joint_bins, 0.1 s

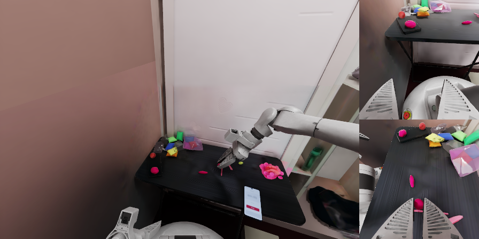R joints -11 -60 -73 -88 27 -27 57, 411 -190 65, 11 48 -87, 97 -23 0, 22. L joints 122 8 4 -141 1 44 -4, 188 168 -22, 69 -15 -71, -21 -98 0, 119. Base. Camera -121 24 645, 86 0 -50, -1 -100 0

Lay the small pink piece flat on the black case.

128 128 128 128 128 128 128 41 128 128 128 128 128 128 128 253 128 128 128
